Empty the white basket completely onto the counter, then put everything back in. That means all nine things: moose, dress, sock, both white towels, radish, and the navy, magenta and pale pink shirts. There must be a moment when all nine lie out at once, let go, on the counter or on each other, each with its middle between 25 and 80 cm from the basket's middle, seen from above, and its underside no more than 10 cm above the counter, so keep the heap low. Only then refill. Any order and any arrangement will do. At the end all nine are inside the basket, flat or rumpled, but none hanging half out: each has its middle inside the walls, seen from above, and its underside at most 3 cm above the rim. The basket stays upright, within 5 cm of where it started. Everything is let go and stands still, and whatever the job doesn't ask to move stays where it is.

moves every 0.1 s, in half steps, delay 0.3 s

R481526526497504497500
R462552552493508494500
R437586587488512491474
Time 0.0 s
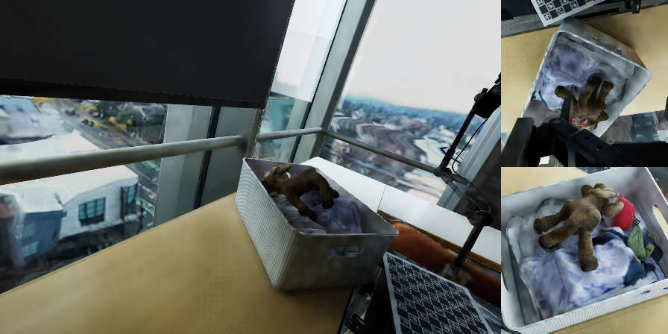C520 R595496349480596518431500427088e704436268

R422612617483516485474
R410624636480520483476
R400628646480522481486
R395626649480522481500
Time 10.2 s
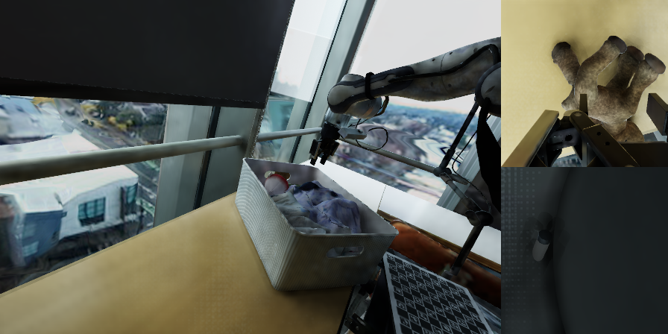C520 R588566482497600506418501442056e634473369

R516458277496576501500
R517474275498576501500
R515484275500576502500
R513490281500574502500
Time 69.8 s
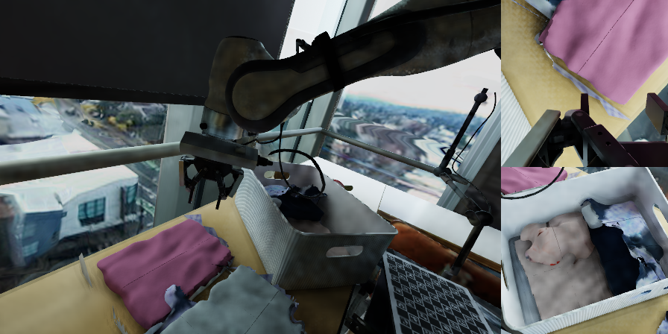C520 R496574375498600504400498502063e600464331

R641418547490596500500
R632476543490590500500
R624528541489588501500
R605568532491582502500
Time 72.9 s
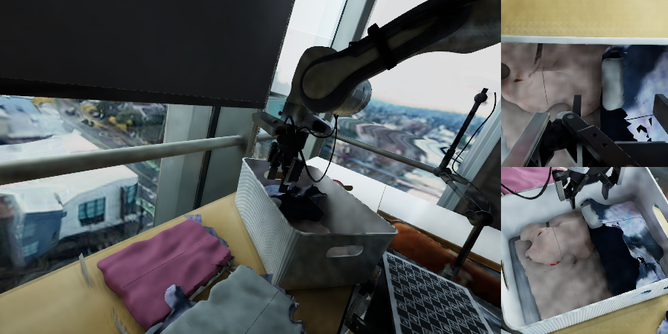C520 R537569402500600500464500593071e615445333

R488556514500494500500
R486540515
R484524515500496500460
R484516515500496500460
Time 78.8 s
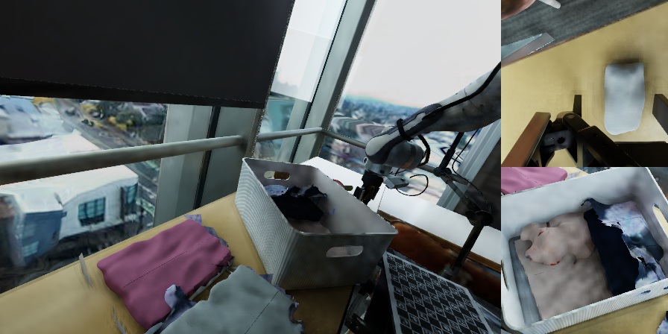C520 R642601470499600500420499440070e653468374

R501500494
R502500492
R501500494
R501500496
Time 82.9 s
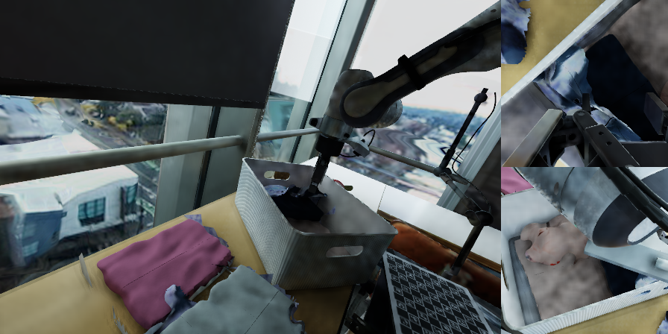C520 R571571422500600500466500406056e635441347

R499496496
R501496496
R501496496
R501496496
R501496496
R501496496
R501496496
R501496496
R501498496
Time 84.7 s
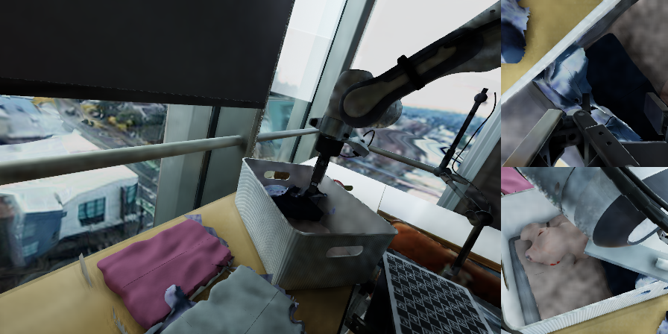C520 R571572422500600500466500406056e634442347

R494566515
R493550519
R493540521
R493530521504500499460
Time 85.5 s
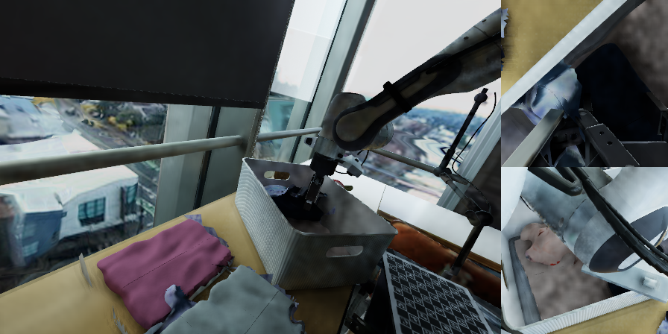C520 R571585420499600498465498406049e632447352

R493528513502500499476
R493530511502500499486
R493528511502500499491
R493528511502500499491
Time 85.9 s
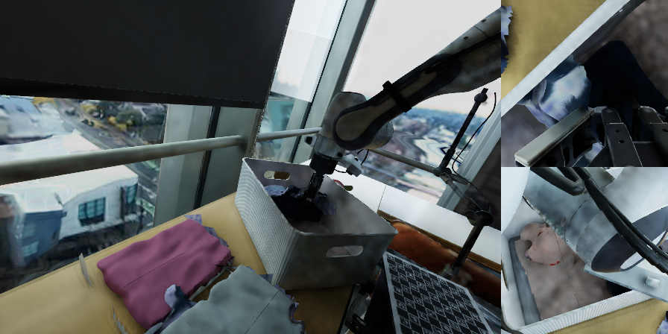C520 R571585421499600499465498406012e632448352

R495528511502500499491
R495528511
R495528511
R496500507
R497474503
R493424496
R491374487
R487328478
R483300469
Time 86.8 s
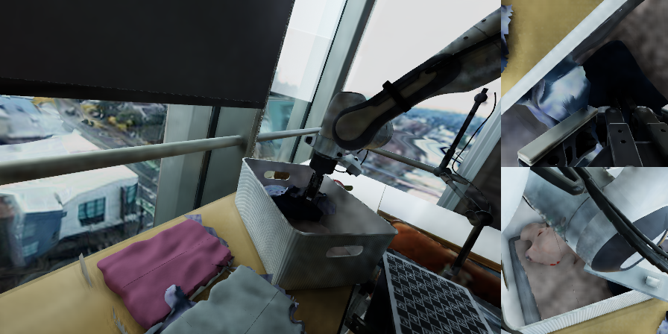C520 R571584422499600499465499406009e632447351

R482292463
R483294459
R483302461
R479308462
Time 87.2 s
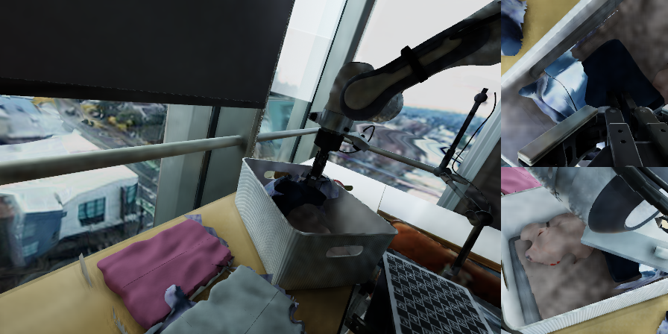C520 R568563420499600500466499406009e636439344

R466318454
R452324445
R429348422500494498491
R411370404500482498491
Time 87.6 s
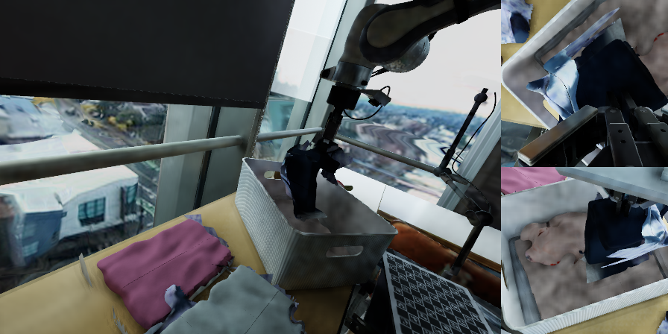C520 R564534415499600500468499405009e641430332

R393410385499474498491
R384442376499470498491
R381470375499466498491
R380484377500464498491
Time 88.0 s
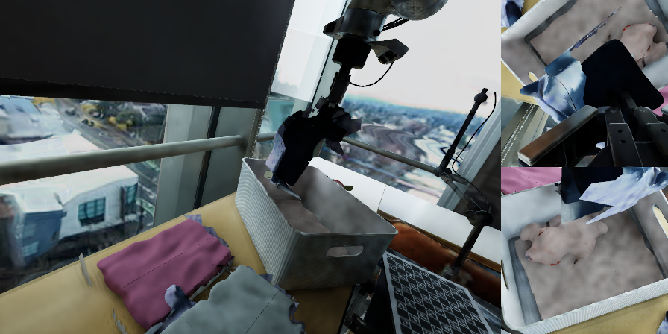C520 R554512402499600500475500403009e643426324

R379498383500464498491
R375506389502462499491
R376520393503460497491
R373532396503460497491
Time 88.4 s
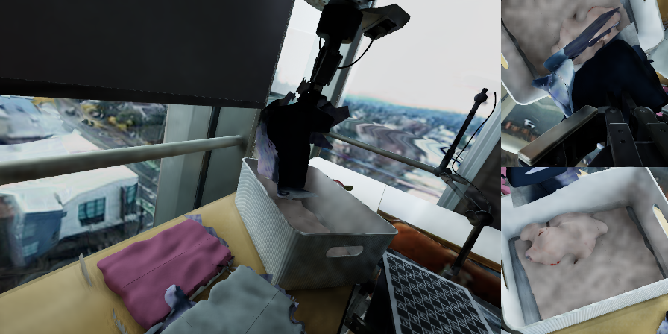C520 R536507380498600498493498400009e639426321

R376552401503458497491
R375566405502458499491
R378584412502472499491
R377598416502484500491
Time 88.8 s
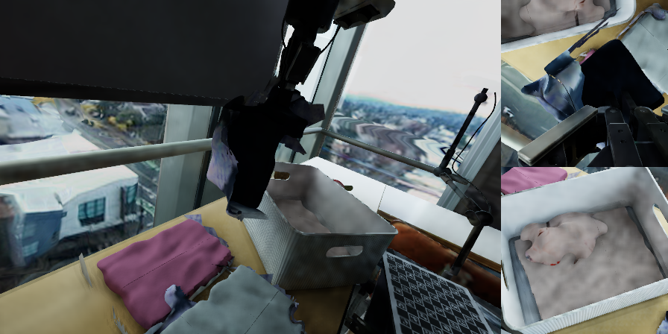C520 R518511359499600498514499401009e631430321

R380610421
R381618423
R405632450503506503491
R428640476503508503491
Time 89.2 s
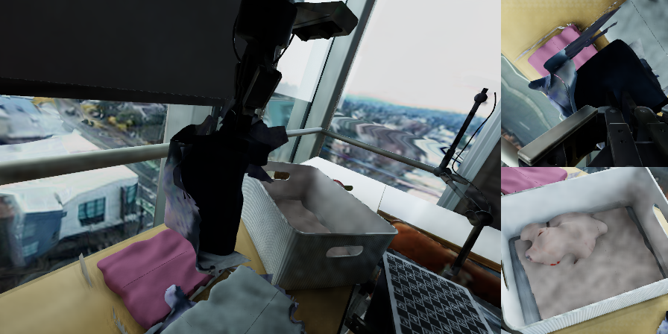C520 R504524342501600498531498405009e619438322

R473640534505508503491
R509634581505508503491
R541618617505508503491
R566608632503506503491
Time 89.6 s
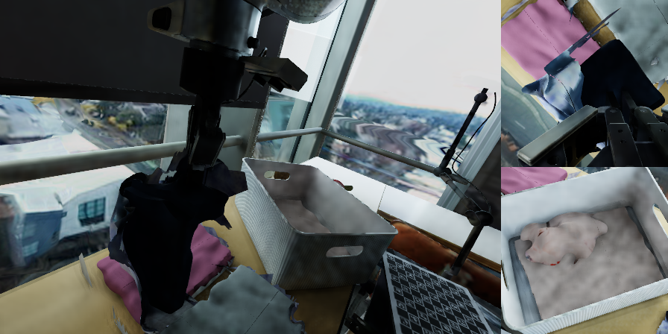C520 R493545331502600497532497405009e608448322

R570602623
R566598607
R544594571
R525592541
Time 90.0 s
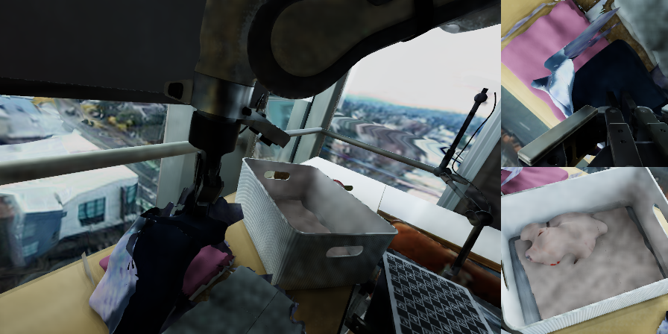C520 R498564345501600497529497404009e606453328

R508580518
R498568508
R494544507506498501540
R494522509506498501540
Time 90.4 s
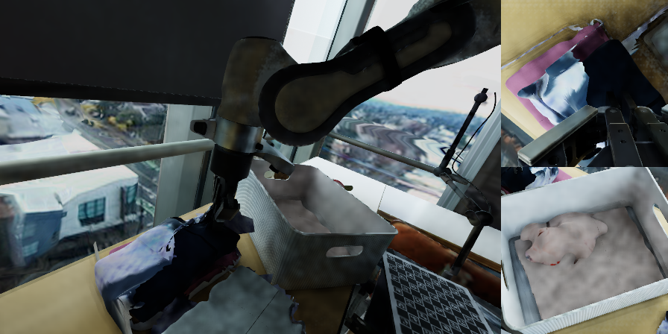C520 R505579356501600497528497404009e606456334

R493508511506500501540
R493500511506500501540
R493500511506500501534
R493500511506500501525
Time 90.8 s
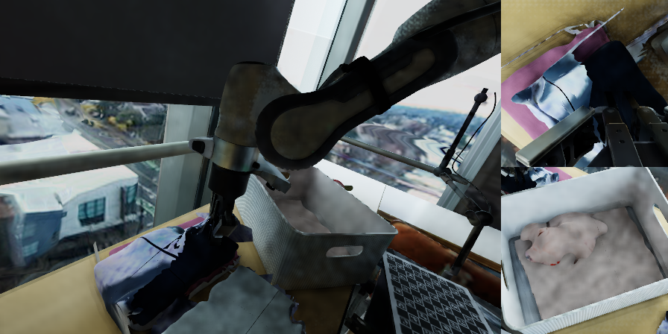C520 R506586355501600497529497404018e605459335

R495500511506500501516
R496500507504502501507
R497500503
hold
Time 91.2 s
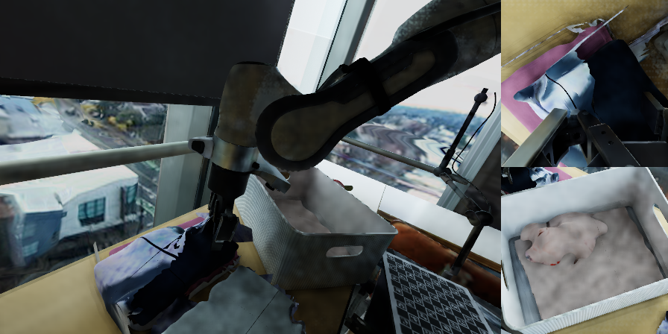C520 R506586356500600498530498405053e604459335

hold
hold
R504462507500502500500
R511424513500504500500
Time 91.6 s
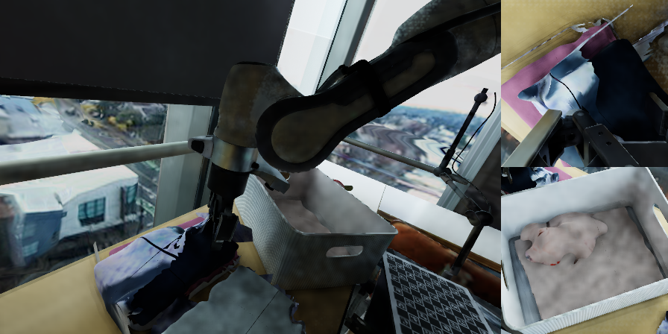C520 R505586357500600499530500404057e604459335

R536386538498538500500
R562360557497570497500
R593356575495594497500
R614364582495604497500
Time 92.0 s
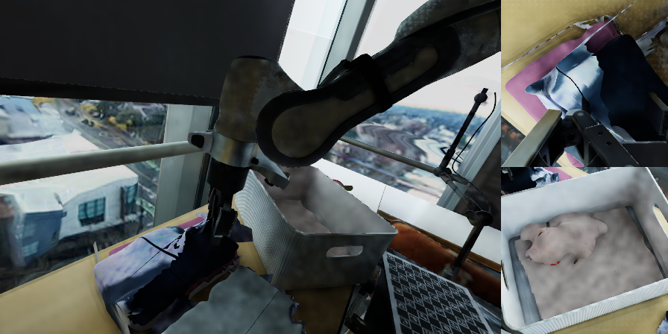C520 R504582358499600501527501404057e606457334

R629386586495608497500
R635404585492610498500
R641438589492612498500
R642464593492612498500
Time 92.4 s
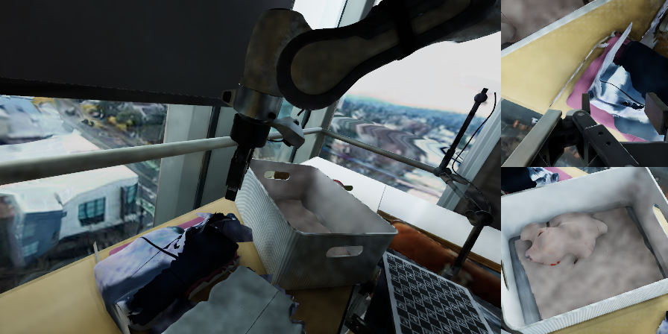C520 R511562372498600502482502402057e614447332

R640508592492612500500
R634538589492612500500
R623570584491612502500
R611588583493612502500
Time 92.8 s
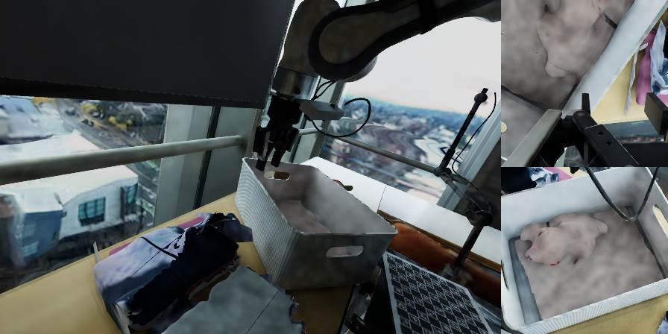C520 R529551391499600504431502428057e623439332

R600602580495610505500
R591610580495610505500
R577606571495600505500
R567598562495588505500
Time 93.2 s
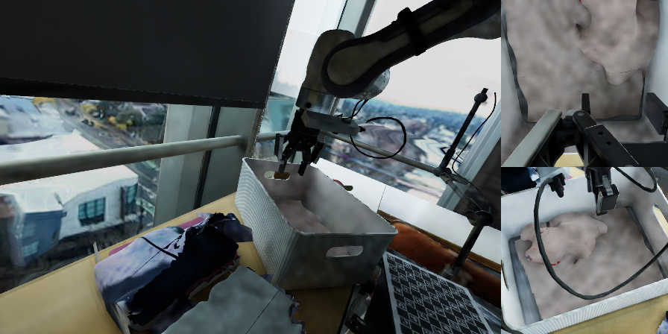C520 R547559408501600503402502478057e625439335

R547576545495568505500
R532556531495552503500
R511532515495532503500
R499516504495518505500
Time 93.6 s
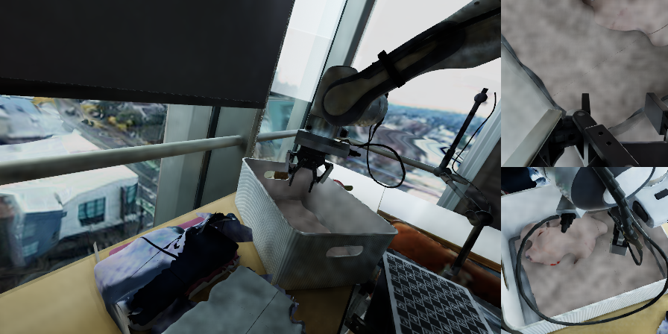C520 R560574420501600503404500527057e623444341

R492508498495508505500
R493506494495504505500
R495508495495504503500
R496510493495504503500
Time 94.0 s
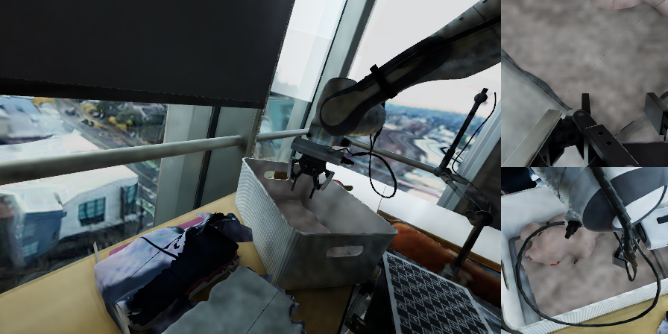C520 R564578424502600503410500543057e622447344

R498508493495502503500
R499508496
R499504498
hold
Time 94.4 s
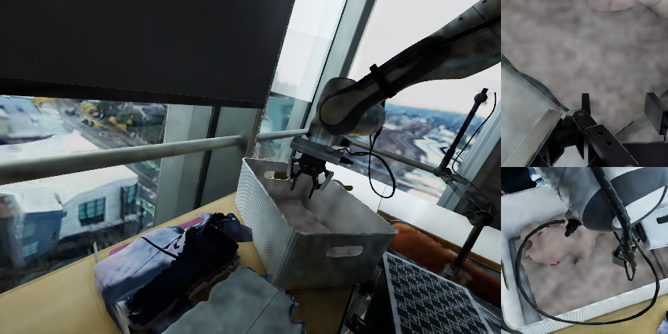C520 R563578424501600502410500544057e622447344

hold
hold
hold
hold
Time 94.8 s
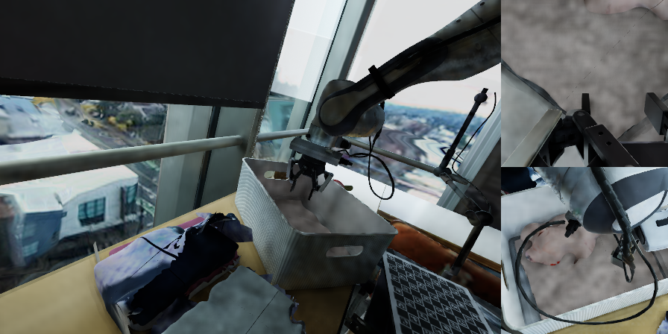C520 R563579423500600501411500545057e622448344

hold
hold
hold
R495528495
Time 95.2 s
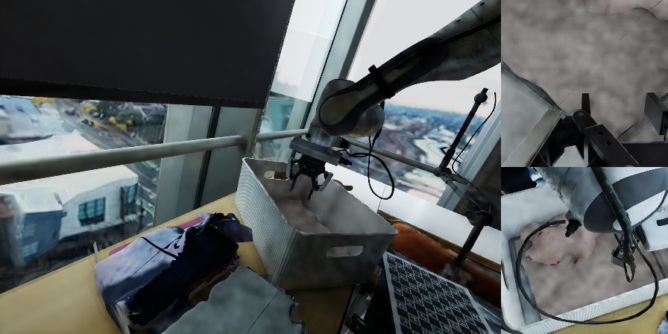C520 R563579423500600501411499545057e622448345

R489558493
R487578493
R488586499502498500500
R490572506
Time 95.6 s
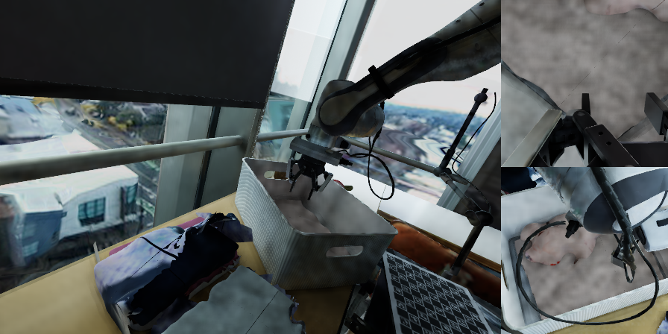C520 R563580423500600500410500544057e622448345

R491552510
R491534512
R491526512
R491516510503500503460
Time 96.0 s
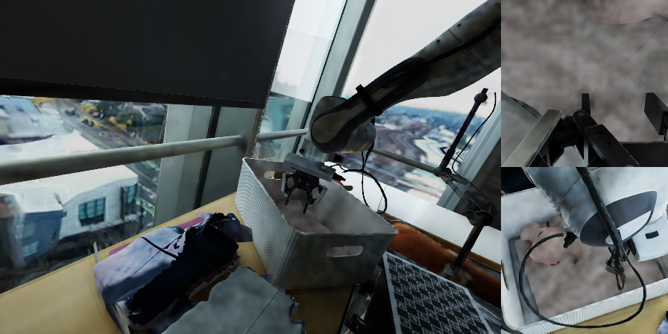C520 R562592421501600499410501544057e619454347

R494514509503500503460
R496516507501500502460
R501520504502500500460
R504522501502500500466
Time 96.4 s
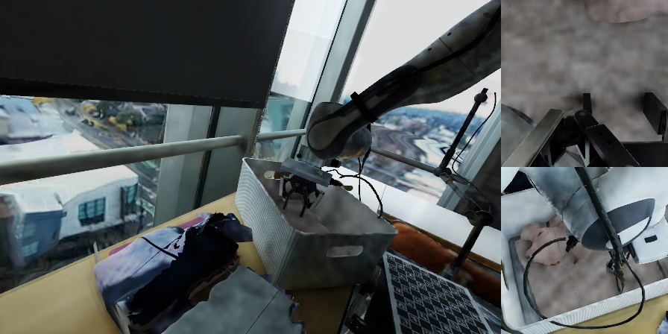C520 R561595422501600499410501544049e617456349

R504524499502500500476
R505524497502500499485
R507524498500500498491
R507524498500500498491
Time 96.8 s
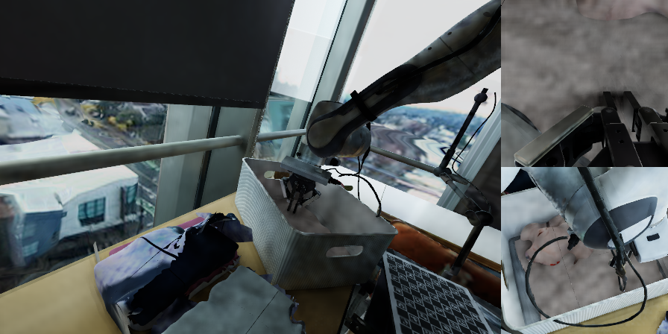C520 R561594423500600500410500544012e618456349

R507524498500500498491
R507524498
R507524498
R505496495
R503468495
R508418477
R514370460
R525332432
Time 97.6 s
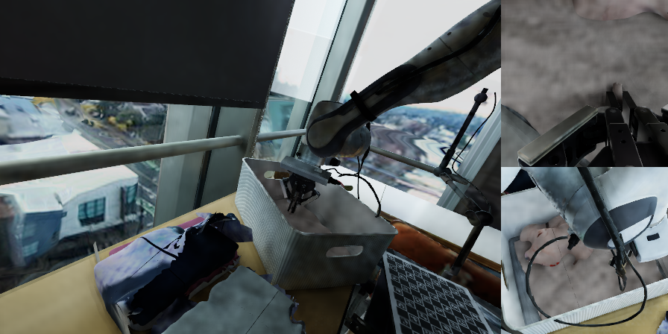C520 R560594423499600500410500544009e618456349

R540312407
R554306390
R562310382503502495491
R561310398505504497491
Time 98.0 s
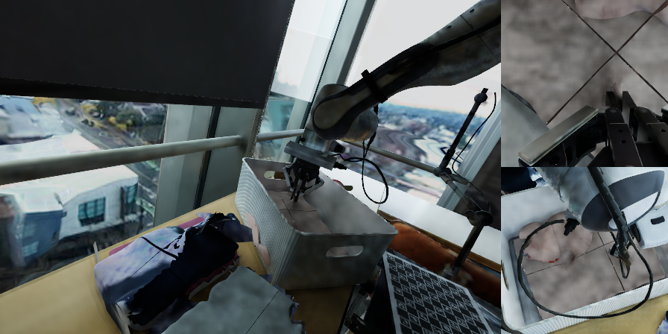C520 R559580420498600499410499543009e622448344

R554308417505506497491
R545306445505506497491
R537304466505506497491
R527308474505506497491
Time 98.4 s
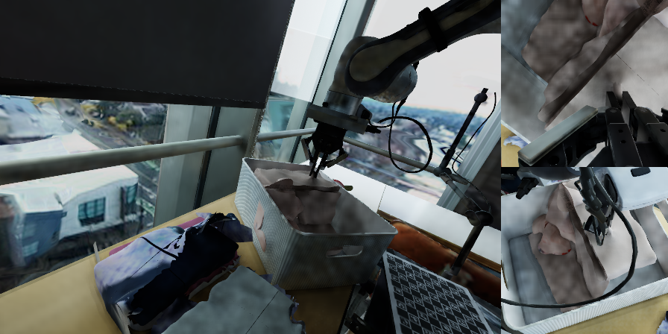C520 R563552408499600499409499541009e634432330

R515308479505508495491
R499316461505508495491
R486326441505508495491
R468352405505500495491
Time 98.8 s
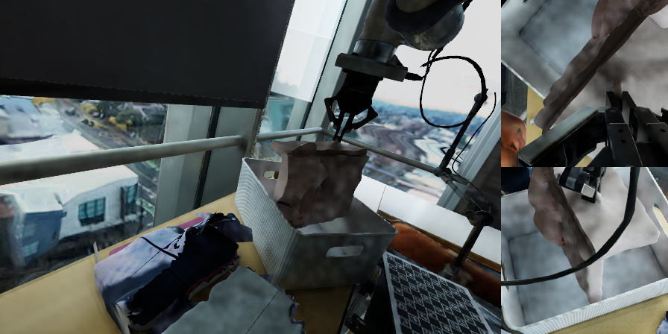C520 R566522402498600498409499541009e647424319

R458374380505492495491
R447412355505476495491
R444440344507464496491
R444468338507458496491
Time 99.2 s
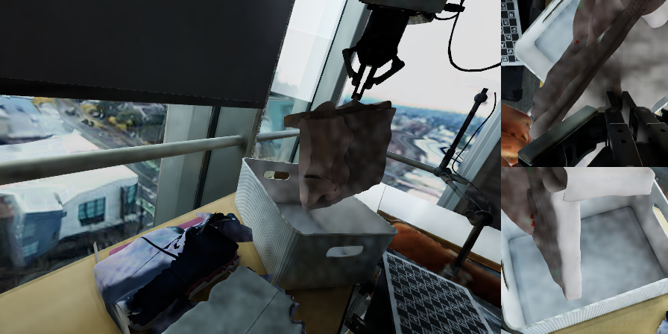C520 R563497392498600498408499539009e653421313

R446486336507452498491
R450498337507448498491
R452506338506446500491
R454514338506448500491
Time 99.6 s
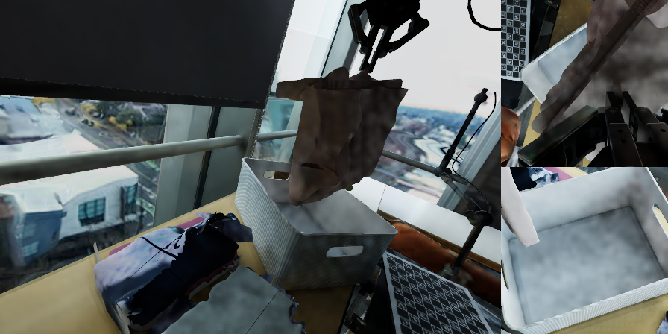C520 R551486366499600498402499520009e655420307

R451522339504450499491
R453550350504468501491
R448578359503484503491
R456624394503496503491
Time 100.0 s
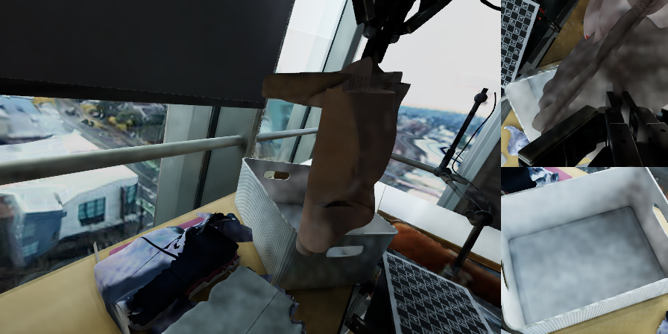C520 R542487339500600498400500492009e655420303

R464658421
R475682459501506502491
R481690485503508503491
R457672522503508503491
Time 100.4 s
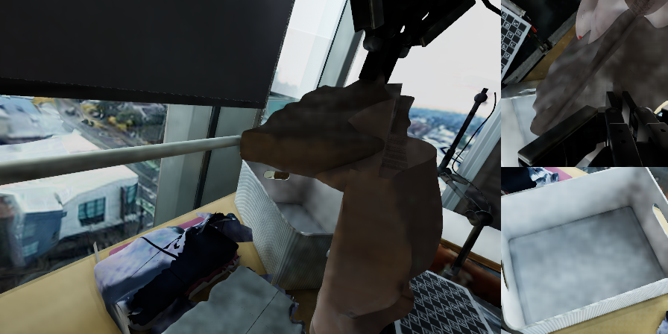C520 R535497317501600499402501478009e652420301

R430650549505508503491
R395626575505508503491
R370612591505508503491
R352608597505506503491
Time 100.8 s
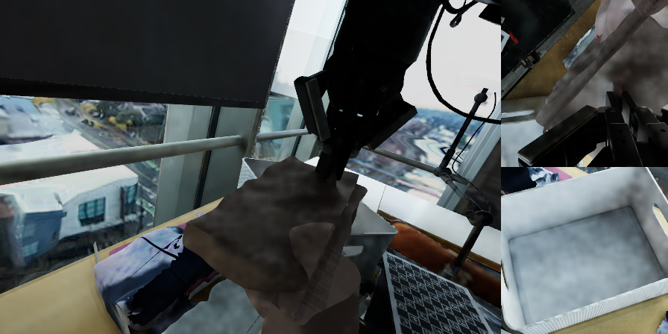C520 R530524314501600498403501478009e643423304

R343608599506504501491
R340612596
R341616594
R362622581
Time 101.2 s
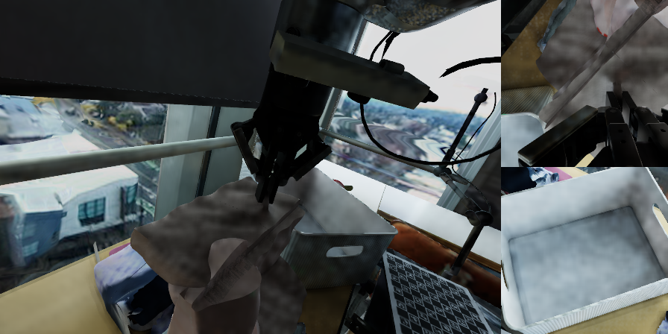C520 R516541325500600498402500480009e626431311

R386628569
R425624545
R451616525
R470592513506498500491
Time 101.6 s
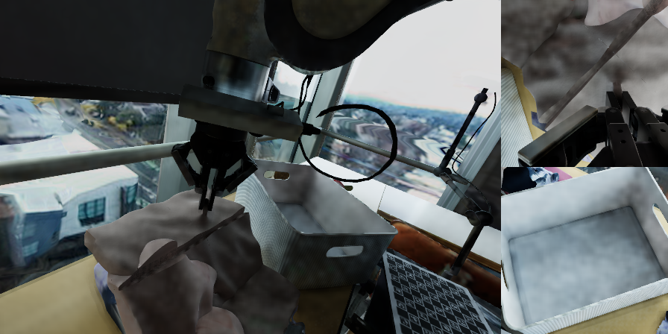C520 R496557338499600498402499481009e607447319

R478572507508498502491
R482542506508498502540
R484520506509498504540
R486506507509498504540
